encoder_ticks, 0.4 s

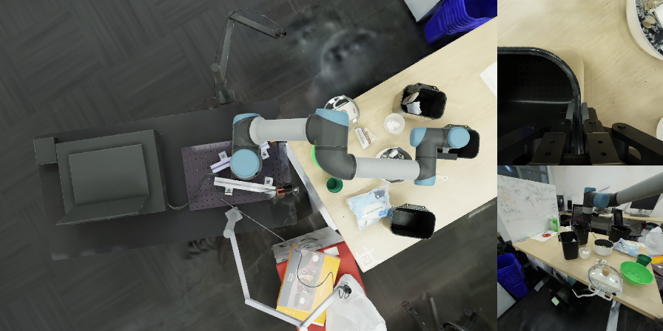R joints -183 -43 59 -112 -90 92, 818 91 156, 11 -1 -99, -99 8 -11, 4. Camera 47 4 1987, -2 -1 -100, 100 0 -2
-34,1556,2724,771,1023,3091,4

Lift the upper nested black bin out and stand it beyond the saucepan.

-34,1556,2730,764,1023,3085,0
